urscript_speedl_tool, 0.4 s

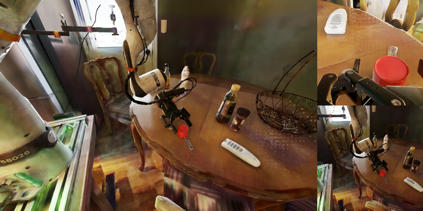R 124 379 376, 50 34 -80, -84 -3 -54, 88. Camera 412, 1 55 84, 100 -1 0

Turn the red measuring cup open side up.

speedl(in_tool([0.001, 0.001, 0.008, 0.00, 0.01, 0.00]), a=5)
rq_move(0)
